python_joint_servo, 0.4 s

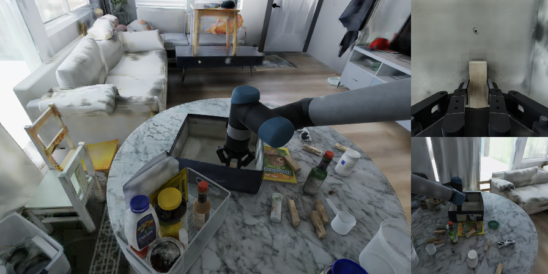R joints -191 -52 88 -126 -90 41, 691 -1 35, 0 0 -100, -79 -61 0, 23. Camera 376 437 585, 57 -54 -62, -66 -75 4
arm.servo_j([-3.338, -0.905, 1.537, -2.199, -1.571, 0.712])
arm.gripper.move(0.023)

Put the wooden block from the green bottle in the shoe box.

arm.servo_j([-3.339, -0.918, 1.530, -2.181, -1.571, 0.712])
arm.gripper.move(0.038)
